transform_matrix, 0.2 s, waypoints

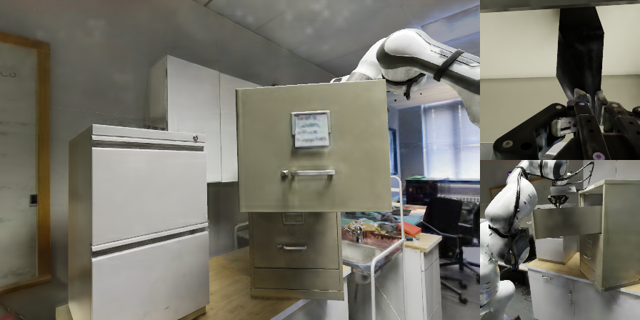R 480 -108 618, 47 41 -78, -66 75 0, 13. Camera 46 515 552, 80 -60 3, -60 -80 -3
matrix: -0.587 -0.661 0.468 0.480 -0.520 0.751 0.408 -0.108 -0.620 -0.004 -0.784 0.618; gripper: 0.013

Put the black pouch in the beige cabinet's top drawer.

matrix: -0.584 -0.723 0.369 0.483 -0.612 0.691 0.385 -0.099 -0.534 -0.001 -0.846 0.582; gripper: 0.000
